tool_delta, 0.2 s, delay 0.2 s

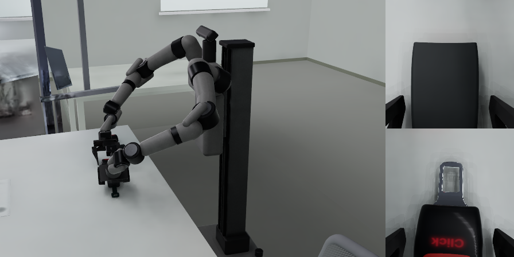R -365 806 1793, 14 74 -66, -98 -1 -21, 72. L -306 805 1610, -13 75 65, 98 -1 21, 69. Base. Camera 825, 0 34 94, 100 0 0

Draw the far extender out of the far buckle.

R497502497500499500505 L500501500500500500506 B500500500
